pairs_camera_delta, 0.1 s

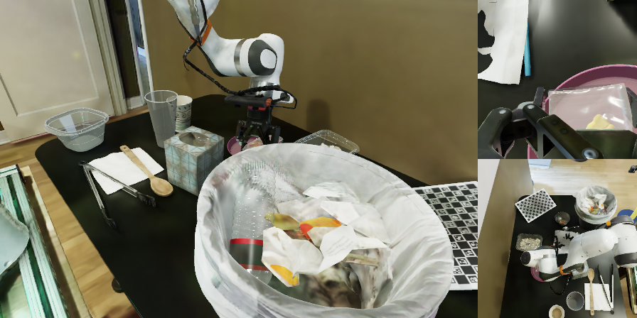R 44 -9 853, -14 98 15, -77 -21 61, 73. Camera 498, 5 -83 -56

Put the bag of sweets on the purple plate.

position x=+1 y=+5 z=+4 rotation rx=+0.5 ry=+0.3 rz=+0.0 grip=-40
